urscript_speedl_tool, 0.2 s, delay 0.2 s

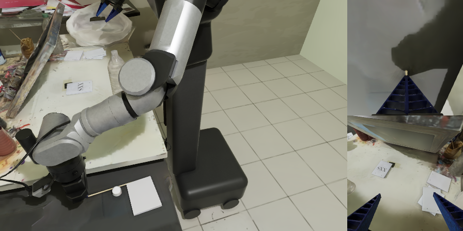R -349 389 1172, -64 58 -50, -61 1 79, 103. L -282 687 393, -3 100 4, -35 -5 93, 2. Camera 701, 0 66 75, 100 0 0

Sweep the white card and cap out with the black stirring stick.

speedl(in_tool([0.000, 0.000, 0.000, 0.00, 0.00, 0.00]), a=5) # right
rq_move(0) # right
speedl(in_tool([-0.002, 0.003, 0.001, -0.01, 0.02, 0.01]), a=5) # left
rq_move(255) # left
